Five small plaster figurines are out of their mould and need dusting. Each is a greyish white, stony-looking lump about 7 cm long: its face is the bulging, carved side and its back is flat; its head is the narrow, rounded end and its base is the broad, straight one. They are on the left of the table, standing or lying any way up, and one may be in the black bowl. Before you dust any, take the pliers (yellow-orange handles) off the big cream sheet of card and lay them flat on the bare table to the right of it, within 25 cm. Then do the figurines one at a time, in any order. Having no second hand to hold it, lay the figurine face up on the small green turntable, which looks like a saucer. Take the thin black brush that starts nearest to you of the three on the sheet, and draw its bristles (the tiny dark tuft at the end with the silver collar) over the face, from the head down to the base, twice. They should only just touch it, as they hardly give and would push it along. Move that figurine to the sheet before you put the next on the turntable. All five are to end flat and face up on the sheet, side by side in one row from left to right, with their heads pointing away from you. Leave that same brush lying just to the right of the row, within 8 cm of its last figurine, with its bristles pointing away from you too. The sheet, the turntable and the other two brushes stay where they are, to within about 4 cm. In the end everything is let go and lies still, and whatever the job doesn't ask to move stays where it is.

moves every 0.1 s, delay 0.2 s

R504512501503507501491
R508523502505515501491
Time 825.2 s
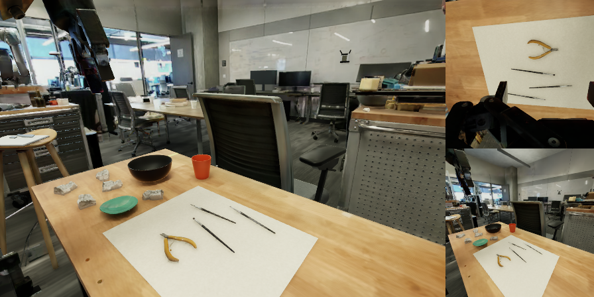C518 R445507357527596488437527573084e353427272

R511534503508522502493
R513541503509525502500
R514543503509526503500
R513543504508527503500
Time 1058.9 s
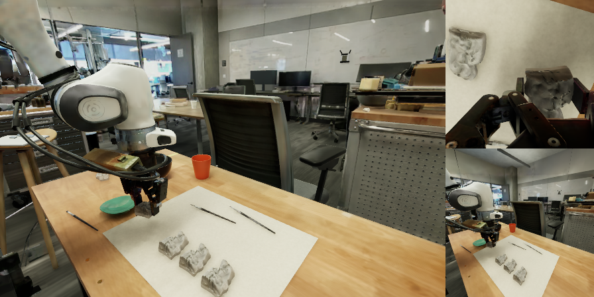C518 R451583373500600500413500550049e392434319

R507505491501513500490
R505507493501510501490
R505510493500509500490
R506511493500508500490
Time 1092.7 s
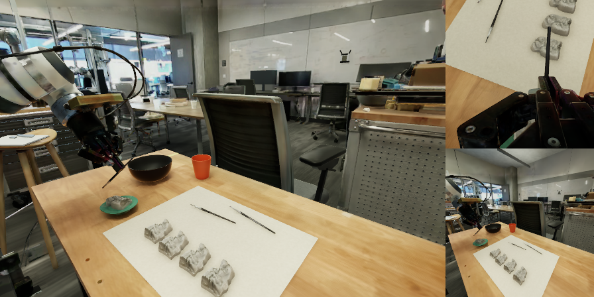C518 R431560389561576476464499407004e381430317

R504512509500502496497
R504511509500501496497
R504512510500501496497
R504512509500501497497
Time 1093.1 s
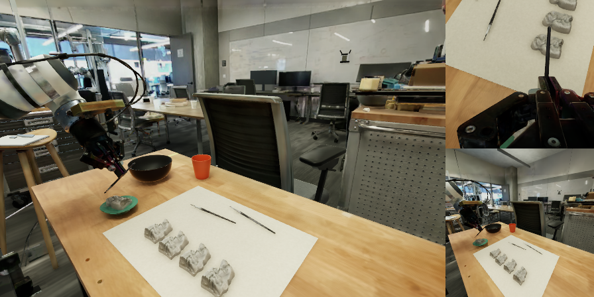C518 R431563389561575475464498407004e382432320

R504513510501501497497
R504512510501501497497
R504511510501501497497
R503509510501501497497
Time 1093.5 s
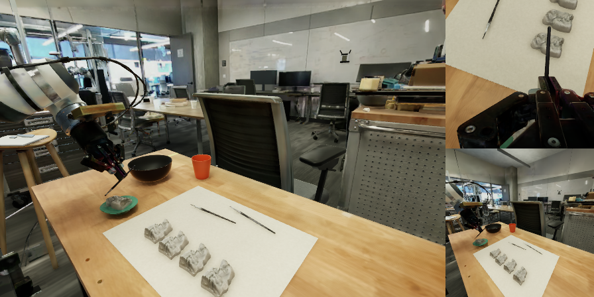C518 R431565389561575474464498407004e382433321

R503507510502501497497
R503506511502501497497
R504506510502501497497
R504506510501501497497
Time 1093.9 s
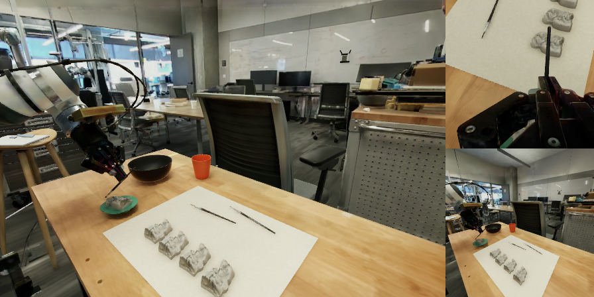C518 R431566389562574474464498407004e383433322

R503506509
R502505506
R502503503
hold
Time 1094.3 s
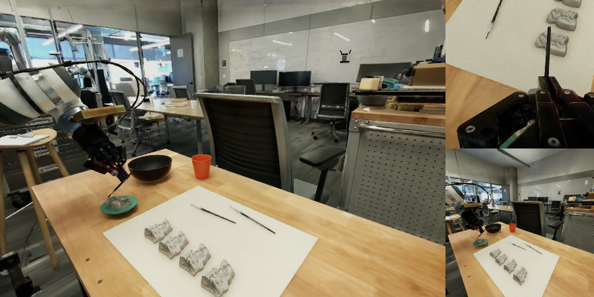C518 R432567392563574475463500407004e383434324

R501498498
R500497497
R500497497
R500497497
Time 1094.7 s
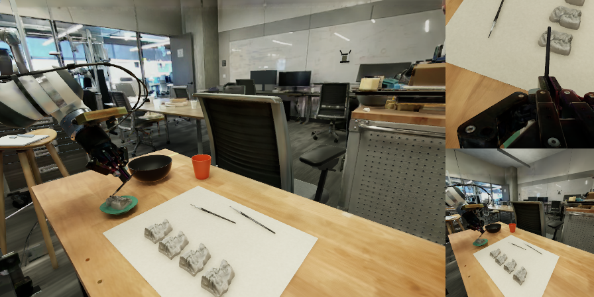C518 R432568392563573475463500407004e383435326

R499497498
R499497498
R499498499
R499498499
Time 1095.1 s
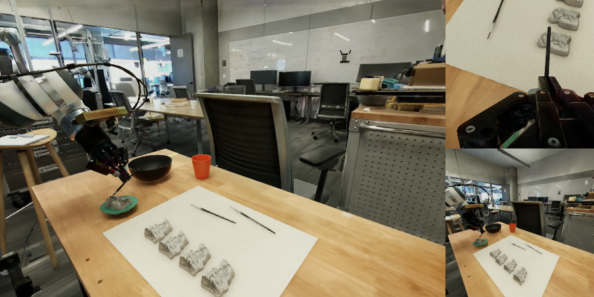C518 R432568392563573474463499407004e383435325

R499498499
R499498499
R499498499
R499499499
R499499498
R499500498
R499500498
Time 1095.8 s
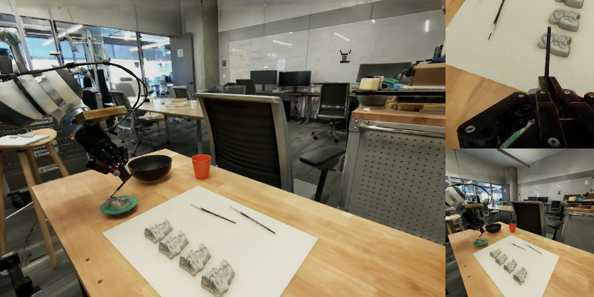C518 R432567392564573474463500407004e383435325

R499501498
R499501498
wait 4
R500497502500498499497
R499495505499495497497
R501496503499496498497
R503498501499498499497
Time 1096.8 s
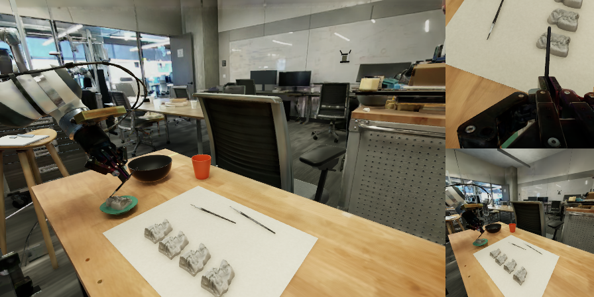C518 R432567392564573475463500407004e383435325

R507498499
R510498499499500498497
R513498497500501498497
R515499496
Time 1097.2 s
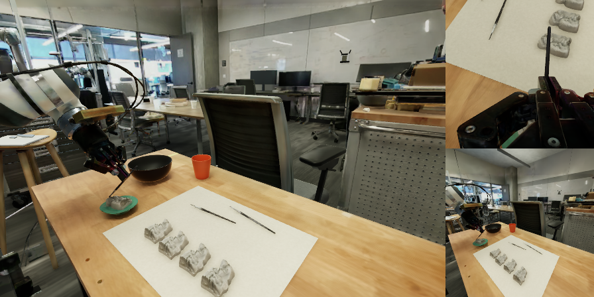C518 R432567392565572475464500407004e383434325

R515500496500502499497
R515500496501502500497
R514501497501502500497
R512501497501502500497
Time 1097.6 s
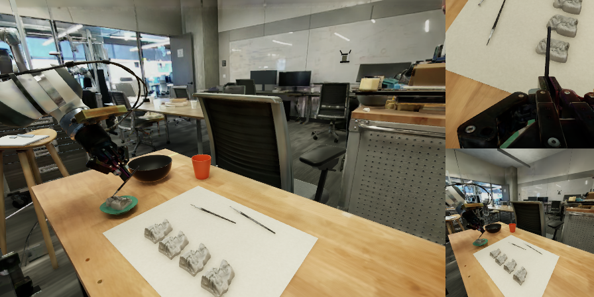C518 R435566390565571473462499407004e383434324

R511502498501502500497
R510502498
R510502498501502501497
R510502498502502501497
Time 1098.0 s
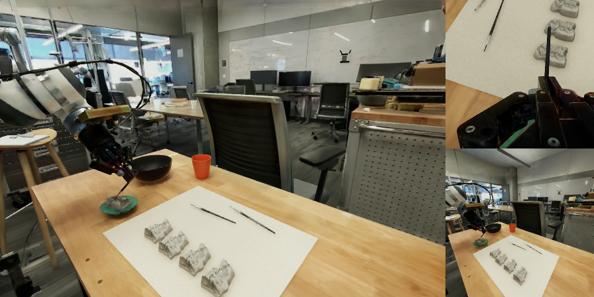C518 R437566389564571472460500408004e384434324

R510502498502503501497
R510503498502503501497
R510503498502503501497
R510504498502503501497
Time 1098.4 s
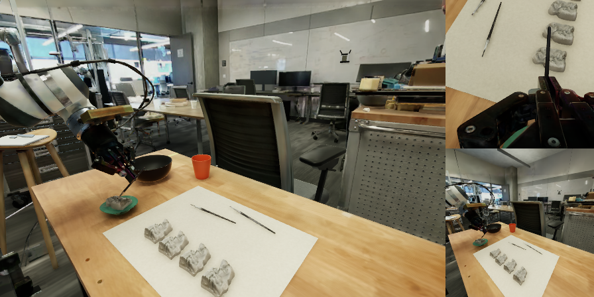C518 R439566387564571470458500409004e384434324

R510504497502504501497
R511504497502504501497
R511502498502503500497
R511501499501501499497
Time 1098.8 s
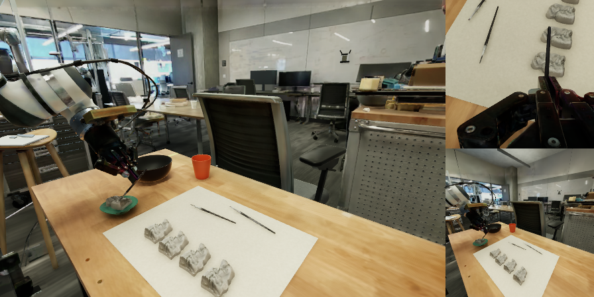C518 R442566386563571469456500410004e385434324

R508491501
R506481502
R495483508501497501497
R484488511501495502497
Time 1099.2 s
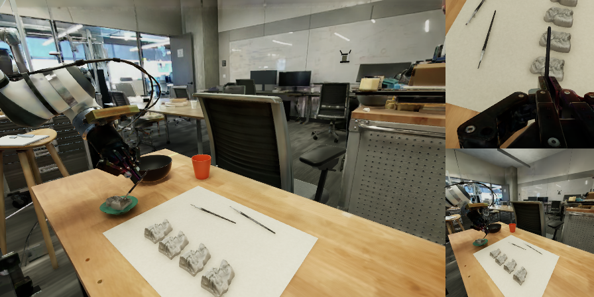C518 R443565385563571468455501411004e385434323

R474495513500493504497
R470501513499493504497
R474503511499493504497
R480505509499495503497
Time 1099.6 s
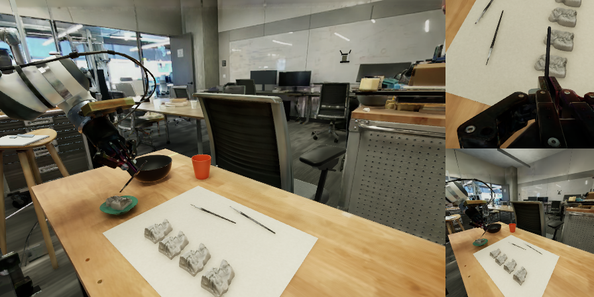C518 R438561389564572472459502409004e383433321

R485505507499497502497
R490505505
R494508504
R497510503
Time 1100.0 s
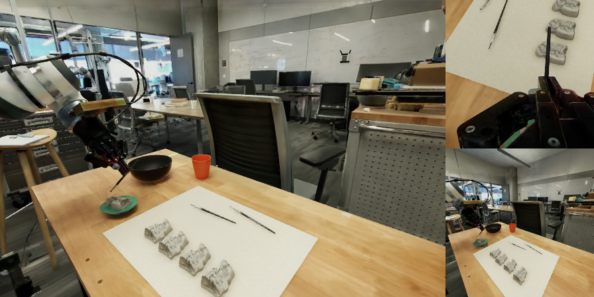C518 R433562391564572475463501407004e382432321

R499512502
R499514503
R499516504
R499516505
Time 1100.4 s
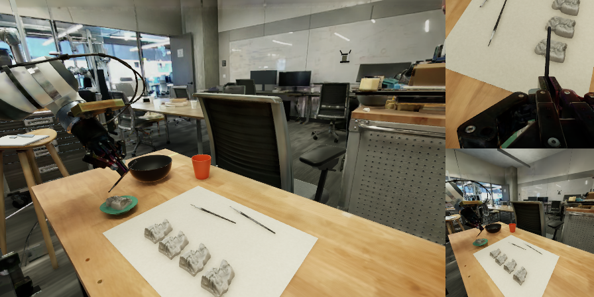C518 R432563390564572474463500407004e382433321

R500516506
R500514507
R500512508
R501510508
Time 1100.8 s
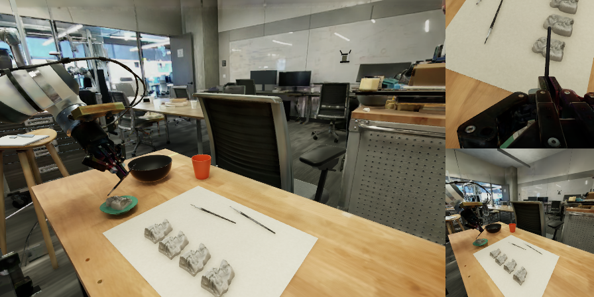C518 R432565389564572473463498407004e382433323

R501509509
R501508509
R502506508
R503503506
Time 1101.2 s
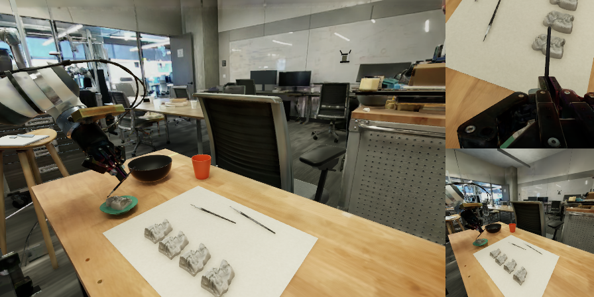C518 R431567390563573474463499407004e382434324

R502501503
hold
hold
hold
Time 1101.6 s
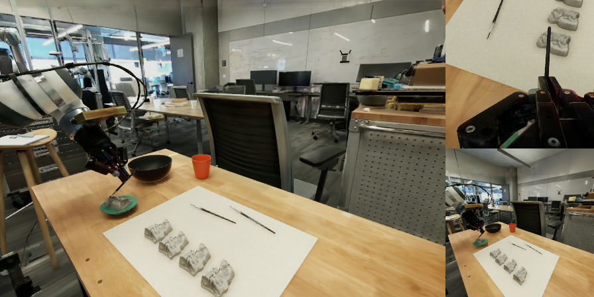C518 R432568392563573474463500407004e383435325

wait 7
R502499497500501500497
R504499496
R507499496
R508498496500501500497
R509498495500502500497
R510499494501503500497
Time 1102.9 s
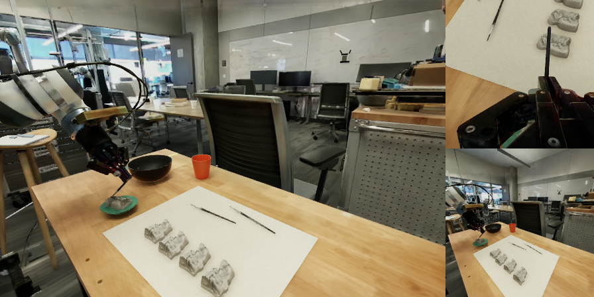C518 R434568391563573474462500408004e383435325

R510499494501503500497
R509500494501503501497
R508500494501503501497
R508501494501503502497
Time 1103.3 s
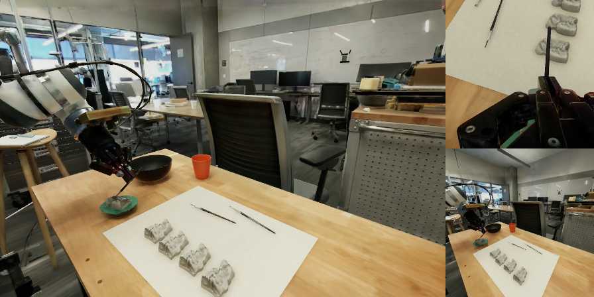C518 R436567390563572472460500409004e384435325

R507501494501503502497
R506501494501503502497
R505501494501503502497
R504501494501504502497
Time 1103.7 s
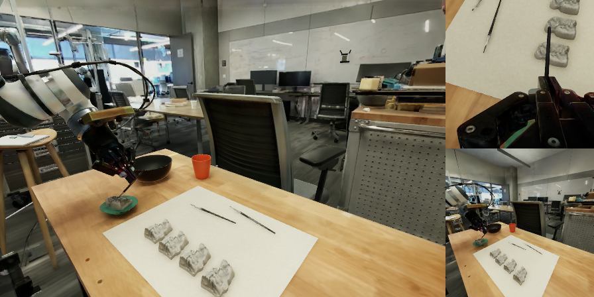C518 R439567389562573471458501409004e384435325

R505501494501504502497
R505501493501504502497
R506501493501504502497
R506502492501505503497
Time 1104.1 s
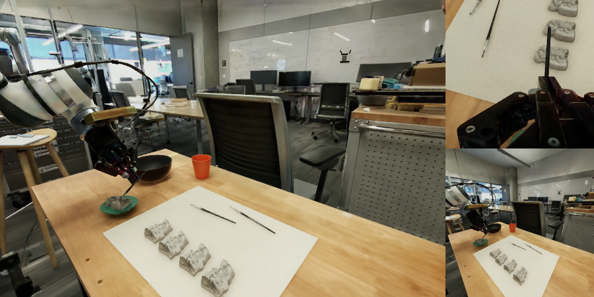C518 R441567388562573470456501410004e385435325

R506502492501505503497
R507502491501505502497
R507500493500503501497
R506498495499501500497
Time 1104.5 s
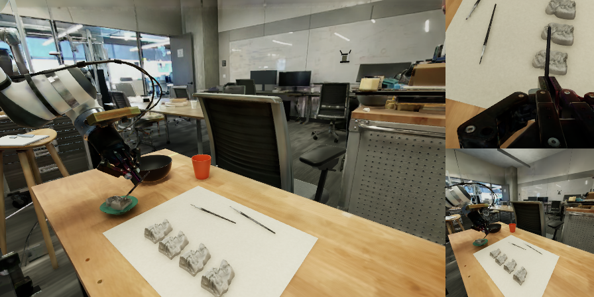C518 R443568386561573469453502412004e386435324

R503488497
R502478497
R502479497
R501482496
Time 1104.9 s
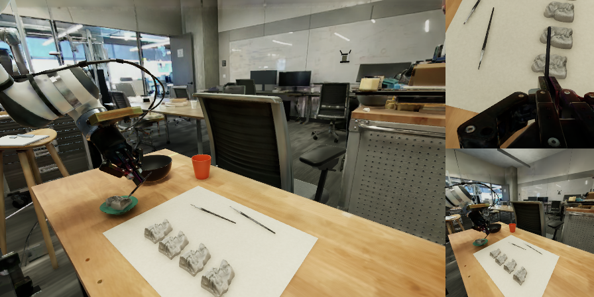C518 R445567386561573469452503412004e386434324

R500488493
R499494491497500501497
R499496490496500501497
R499496490496500501497
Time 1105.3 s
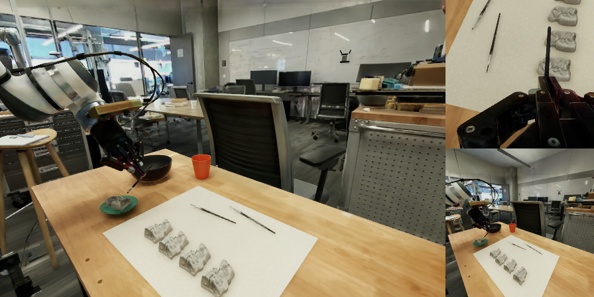C518 R445563387562573470452505412004e385433322

R499496492497500501497
R498496495
R498497498
R498499499
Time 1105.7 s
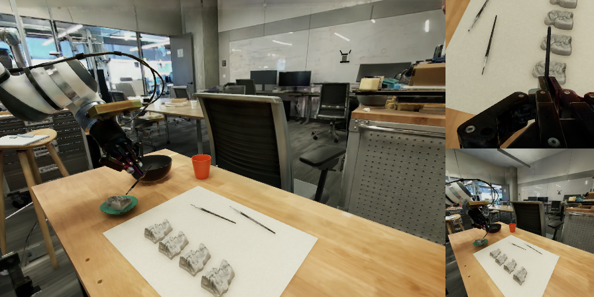C518 R445562385561572468452502412004e385433321

hold
hold
hold
hold
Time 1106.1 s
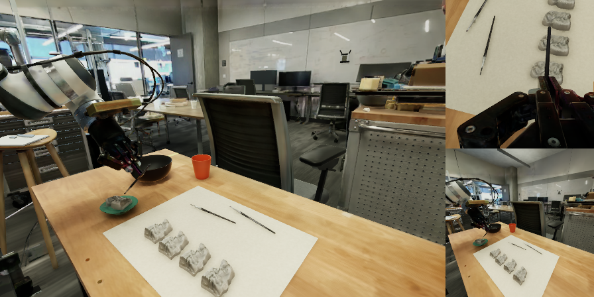C518 R445562384561572468452501412004e385433320

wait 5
R503503499501503501497e502501502
R509509492502509504497e507502502
R518516481505518508497e514503502
R530525472509527511497e522505502
R541532466514536514497e531508502
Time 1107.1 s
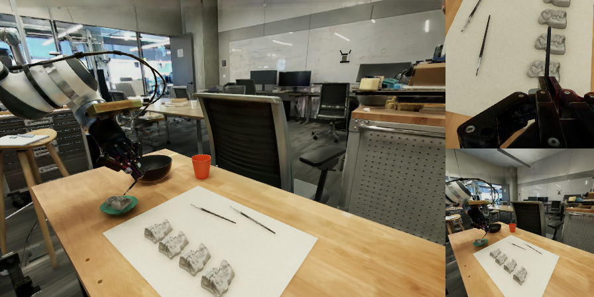C518 R445563381556575464446501416004e387433320

R552537463519545515497e538510501
R561538460523551514497e544512499
R570537458526556511497e547514495
R578533454527559507497e548514491
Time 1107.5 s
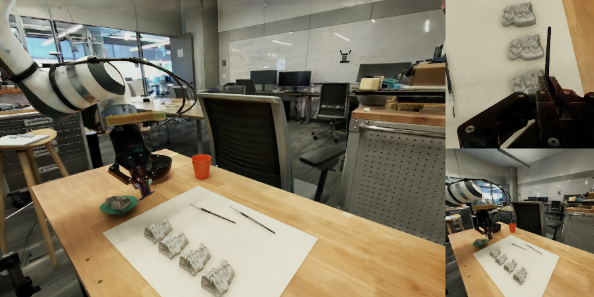C518 R457571367526587459415501448004e395434317

R584529449527560503497e548515487
R588524442525560499497e546515483
R587519437522557496497e542515481
R582515434518552494497e537514480
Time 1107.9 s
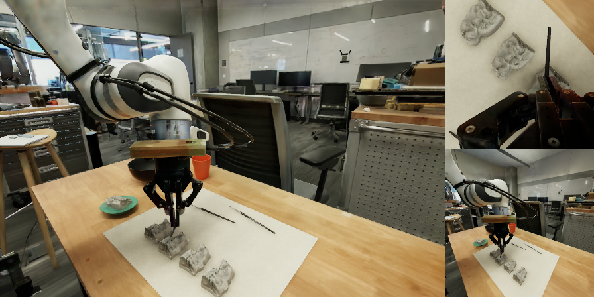C518 R479579349498598478400500510004e407436312

R571512437514545493497e531513482
R557510447511536493497e525511486
R540508464507525494497e518509492
R525507484503514496497e511507499
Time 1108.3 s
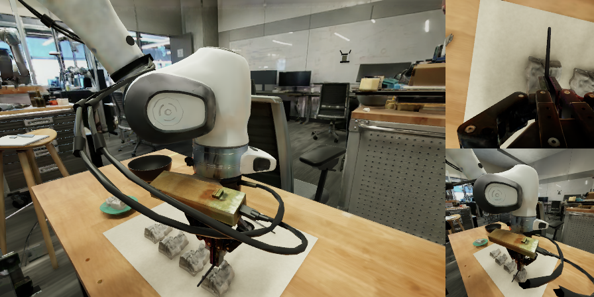C518 R499582327496600497418498557004e416439305

R515505497501506497497
R511505504500503497497
R510505504499502497497
R509505503499502497497
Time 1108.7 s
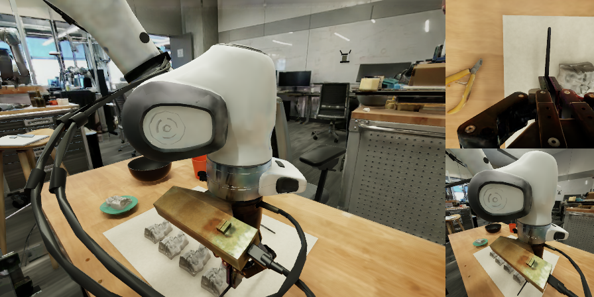C518 R503582322497600501424497565004e418440303

R509505502499502498497
R507505501
R506504499
R504502498
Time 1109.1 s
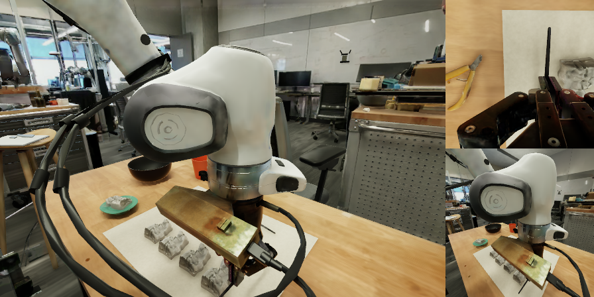C518 R504583323499600501425499566004e419440303

R502500498
R500499499
R499498499
R499498500
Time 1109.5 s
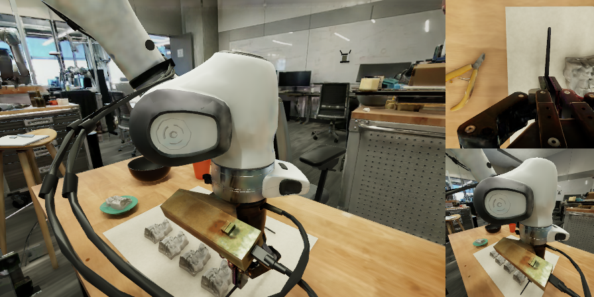C518 R506584323500600500426499567004e420441304

R499498500
R499499499
R498499499
R498499499
R498499499
R498499499
R498506499
R498514499
R498523499
R499530500
R500531501
R500528502
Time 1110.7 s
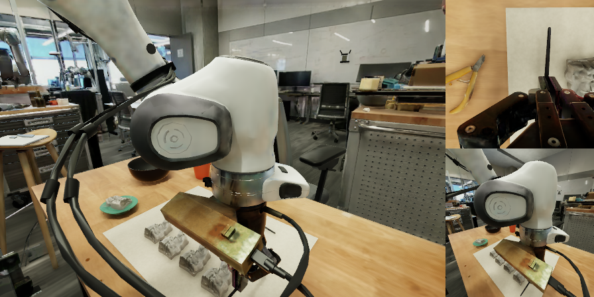C518 R505587322499600500426500567004e421443305

R501521503
R503515504
R504509504
R504506504
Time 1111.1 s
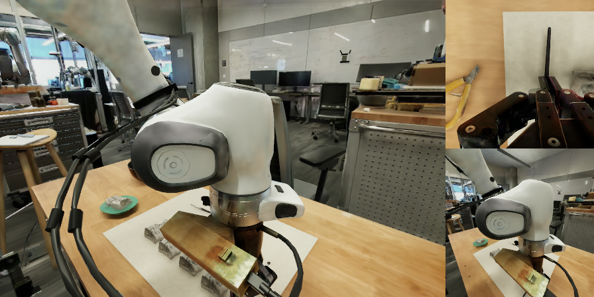C518 R504593322499600498426500567004e424445306

R504505504
R504505504
R504505504502499499519
R504505504502499499519
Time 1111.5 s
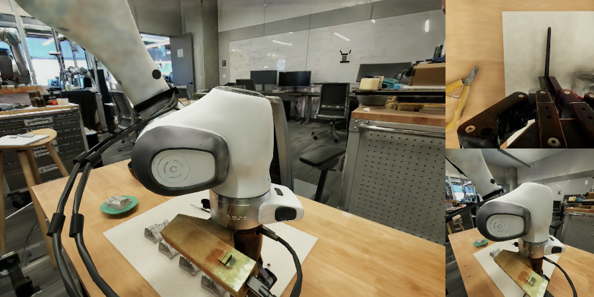C518 R504594322499600498426500567004e425446307

R503505503502499500516
R502504501501499500508
R499483503501497500500
R494462505500495500500
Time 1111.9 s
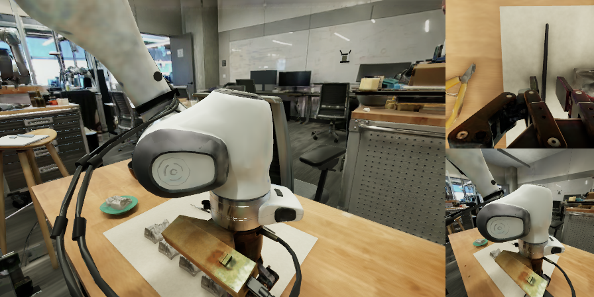C518 R505595323500600500426500567022e425446306

R483456515500489500500
R469455521500483501500
R465466517499485502500
R457477518498483502500
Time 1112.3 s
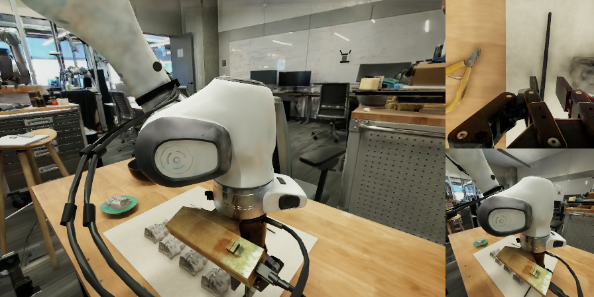C518 R506588327502600502421501561023e422444306

R453485518497480502500
R449488521497477502540
R448489524498476502540
R449488525498475501540
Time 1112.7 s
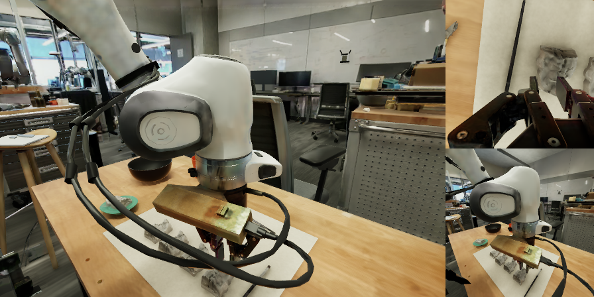C518 R499584334501600502412500548024e417439305

R451487524498475500537
R452487523498475499529
R453488523498475499520
R454488523499475499511
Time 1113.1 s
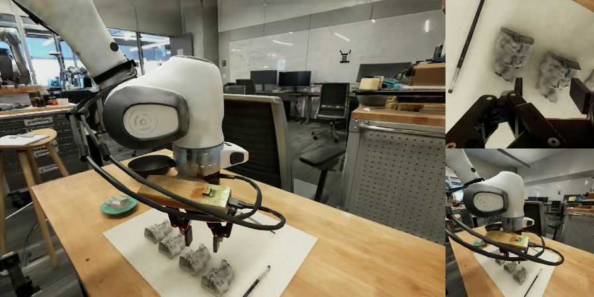C518 R487583344499600502403498525057e412437306

R455488523499475498500
R456489522499475498500
R456489522499475498500
R456489522499475498500
